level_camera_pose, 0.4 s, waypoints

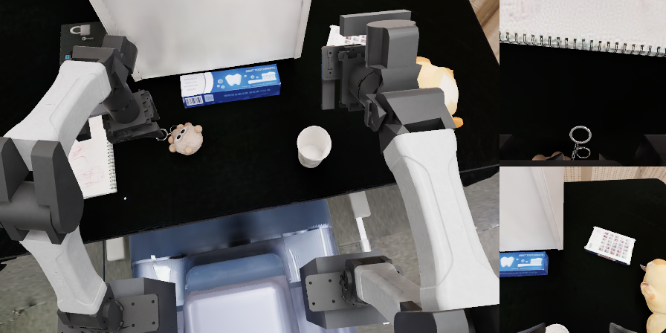R 167 614 350, -6 69 72, 100 -1 9, 74. L -218 784 364, 0 100 -3, -28 3 96, 42. Camera 830, -2 95 32, 100 2 0
R542654338494569572600499509074 L446696341500600497472503596042

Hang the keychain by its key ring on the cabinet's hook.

L446700341499600497473503596041
